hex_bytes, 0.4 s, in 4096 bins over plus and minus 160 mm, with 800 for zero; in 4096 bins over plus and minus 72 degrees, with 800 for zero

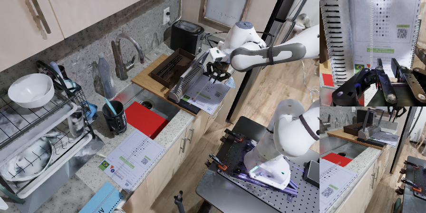R 293 744 814, -16 98 11, 80 20 -57, 24. Camera 1074, 0 77 64, 100 0 0

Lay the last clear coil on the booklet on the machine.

8017FD7FC8047FF801BD7
